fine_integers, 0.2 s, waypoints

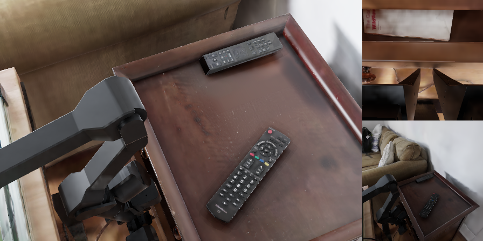R 288 22 46, 50 2 -87, 4 -100 0, 20. Camera 236 -339 1013, 18 50 -85, 94 -34 0
28811,2236,4569,-30253,-625,-8131,2040

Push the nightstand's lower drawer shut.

29859,2278,4555,-30014,-602,-8854,2006
